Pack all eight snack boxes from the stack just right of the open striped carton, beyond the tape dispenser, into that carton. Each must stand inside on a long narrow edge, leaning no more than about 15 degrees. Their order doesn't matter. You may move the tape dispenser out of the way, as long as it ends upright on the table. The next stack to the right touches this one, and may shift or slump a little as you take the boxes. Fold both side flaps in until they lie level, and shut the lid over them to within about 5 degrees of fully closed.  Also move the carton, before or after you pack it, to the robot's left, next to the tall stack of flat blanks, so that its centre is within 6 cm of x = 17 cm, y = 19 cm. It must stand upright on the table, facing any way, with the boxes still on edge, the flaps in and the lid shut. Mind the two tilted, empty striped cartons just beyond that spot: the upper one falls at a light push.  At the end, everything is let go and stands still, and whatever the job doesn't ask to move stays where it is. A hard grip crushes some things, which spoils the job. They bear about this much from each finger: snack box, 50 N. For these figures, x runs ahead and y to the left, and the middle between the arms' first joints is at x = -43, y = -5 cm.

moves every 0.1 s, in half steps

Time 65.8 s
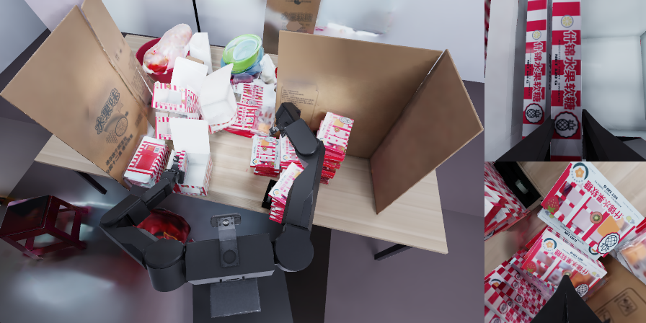C560 R547772442488599492444500583000e557700378 L407816411501586551599506487024e365749328

L487544490495496491490
L485534492496494496490
L487526490494494497490
L491518493496496500514
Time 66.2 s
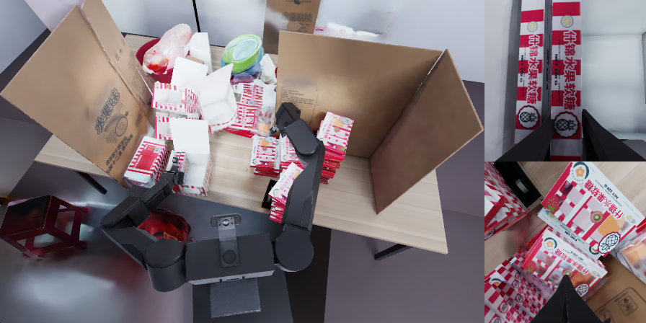C560 R547772442489599492444500583000e557700378 L407819411504586551599503488025e366751327

L491518493
L491518493
L491520491496498500493
L491518491496498500491
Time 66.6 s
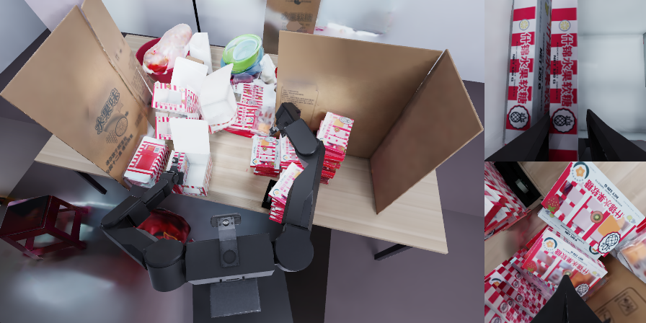C560 R547772442489599492444500583000e557700378 L406820411504586550599503489031e366751327

L493514493496498500494
L496504498
hold
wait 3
L500490500
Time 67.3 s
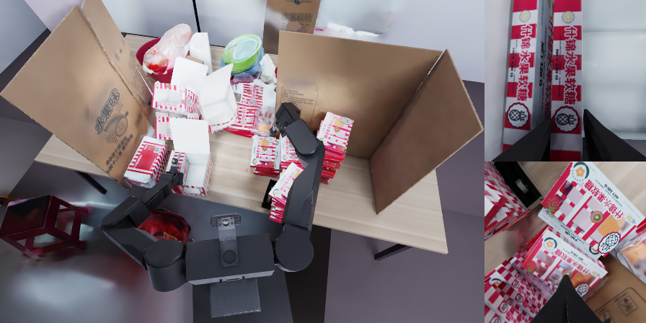C560 R547772442489599492444500583000e557700378 L406821410503587549599502489027e366751327

L498480500
L500470502
L500462504
L499454506
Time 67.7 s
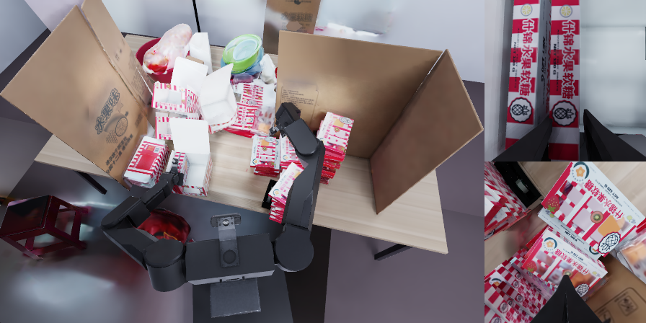C560 R547772442489599492444500583000e557700378 L406820409504588547599501489027e365751327

L493446509506500501500
L493440509506500501500
L497438508
L509424511506502499536e489482495
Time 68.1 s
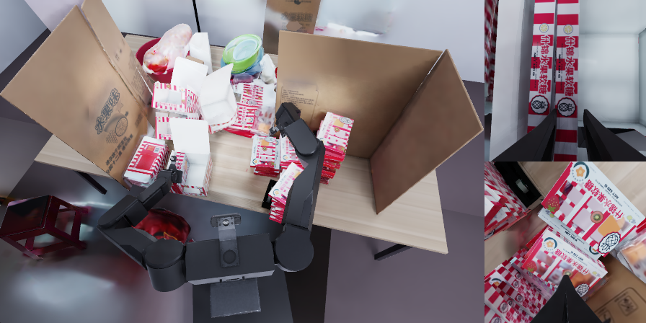C560 R547772442489599492444500583000e557700378 L406813409504588546600501490033e364748326

L521412514506502497536e492482499
L525420515509502495523
L544444519507502491505
L564464525504502484500
